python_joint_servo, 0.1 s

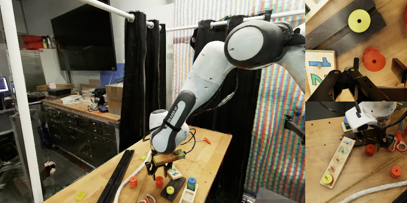R joints -2 34 5 -120 -7 155 31, 572 31 54, 0 0 -100, 39 92 0, 52. Camera 138 476 597, 70 -67 -24, -69 -72 -3
arm.servo_j([-0.038, 0.602, 0.085, -2.102, -0.117, 2.711, 0.534])
arm.gripper.move(0.052)

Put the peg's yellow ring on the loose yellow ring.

arm.servo_j([-0.095, 0.542, 0.109, -2.063, -0.089, 2.601, 0.473])
arm.gripper.move(0.053)
